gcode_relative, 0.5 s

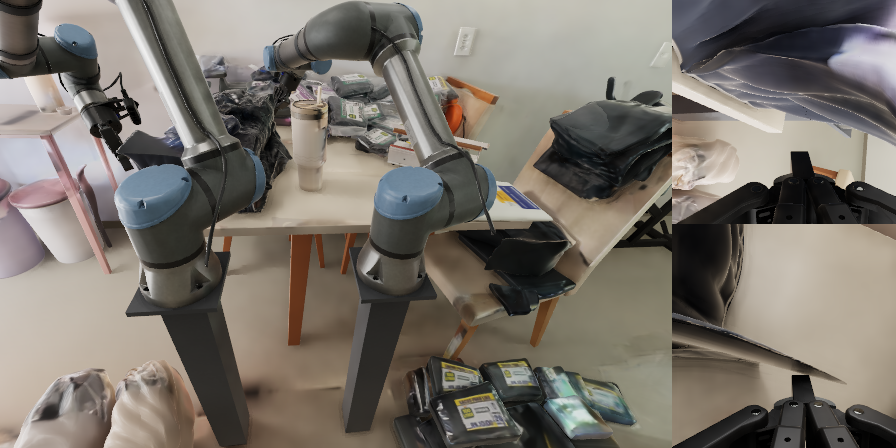R 808 66 113, 1 49 -87, 93 33 19, 0. L 312 417 116, -65 -50 -58, -57 -18 80, 0. Camera -474 -13 497, 80 -13 -59, -12 -99 6

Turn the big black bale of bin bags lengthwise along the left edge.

T1 G91 G1 X7.2 Y11.3 Z0.3 A-0.5 B-0.6 C1.7 S0.4
T2 G91 G1 X-6.4 Y-7.6 Z-0.4 A-0.2 B-0.1 C2.2 S0.1
